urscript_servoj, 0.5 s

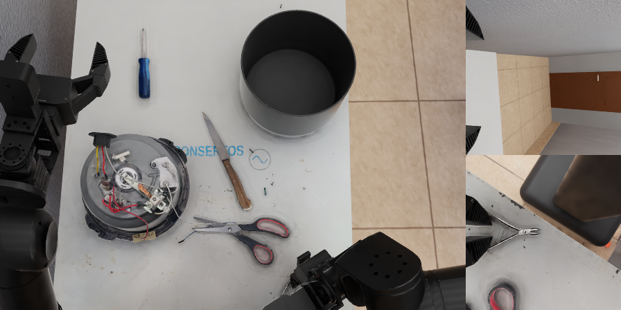R joints -83 -56 122 -146 -5 55 44, 211 -138 23, -9 15 -99, 85 53 0, 12. L joints -16 10 3 -134 10 71 -4, 584 233 282, 95 -12 -28, -13 -99 -3, 94. Camera 211 -11 1018, 24 0 -97, -1 -100 0
servoj([-1.4524, -0.9728, 2.1328, -2.5503, -0.0958, 0.9524, 0.7686]) # right
rq_move(222) # right
servoj([-0.2722, 0.1694, 0.0437, -2.3464, 0.1709, 1.2465, -0.0638]) # left
rq_move(0) # left

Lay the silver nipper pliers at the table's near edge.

servoj([-1.4537, -0.9734, 2.1317, -2.5510, -0.0985, 0.9536, 0.7694]) # right
rq_move(66) # right
